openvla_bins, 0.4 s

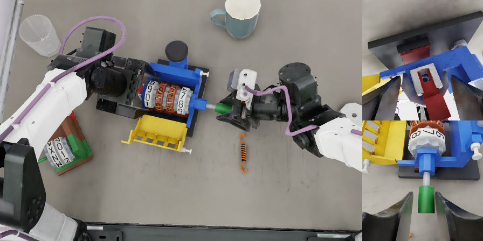R 94 -24 852, -89 -8 46, 23 -93 28, 34. L -75 -63 884, 40 8 91, 23 -97 -2, 76. Camera 891, -7 -31 -95

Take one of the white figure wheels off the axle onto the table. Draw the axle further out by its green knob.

128 128 128 128 128 127 63 128 128 128 128 128 128 131
